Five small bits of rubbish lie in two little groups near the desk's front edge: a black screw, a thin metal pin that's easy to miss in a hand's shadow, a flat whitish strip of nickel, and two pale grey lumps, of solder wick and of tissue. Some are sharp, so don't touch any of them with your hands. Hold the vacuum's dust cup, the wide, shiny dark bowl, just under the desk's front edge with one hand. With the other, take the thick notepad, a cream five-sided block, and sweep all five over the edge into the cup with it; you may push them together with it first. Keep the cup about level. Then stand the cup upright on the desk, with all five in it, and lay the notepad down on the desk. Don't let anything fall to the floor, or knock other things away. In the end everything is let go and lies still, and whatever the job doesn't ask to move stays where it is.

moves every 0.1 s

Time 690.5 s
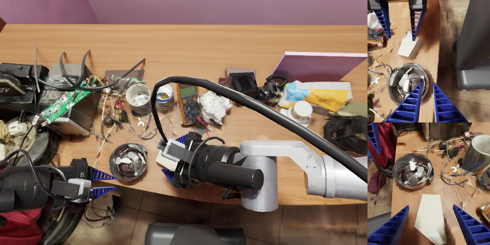C571 R480660280428565524532500595081e585577251 L447652261571570508493518402022e376540237

R499526499501499503500
R502521499
R500515499
R500514499
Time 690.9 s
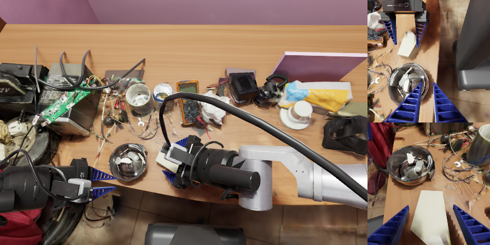C571 R479667280427564524531500595081e582581249 L447652261571570508493518402022e376540237

R500509499500499500492
R501504499500499500492
R500501499500500500484
R500501500500500500484
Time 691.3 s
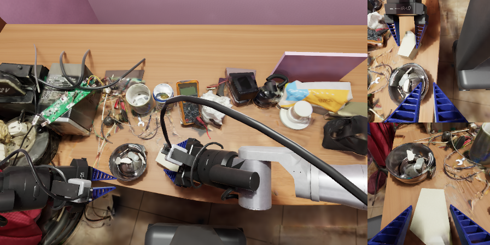C571 R480669280427564523531501595066e581581249 L447652261571570508493518402022e376540237

R500501500500500500484
R500500500500500500484
R500500500500500500484
R500500500500500500484
